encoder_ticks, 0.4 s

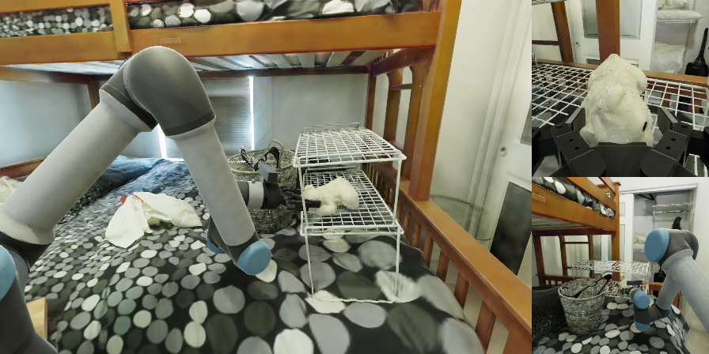R joints -182 -43 114 -240 -109 3, 689 25 210, 91 -36 -18, -37 -93 0, 79. Camera 150 -478 502, 57 76 -30, 80 -60 -2
-28,1554,3343,-681,809,2085,79

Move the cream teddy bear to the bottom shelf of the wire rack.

-4,1484,3424,-692,785,2089,80
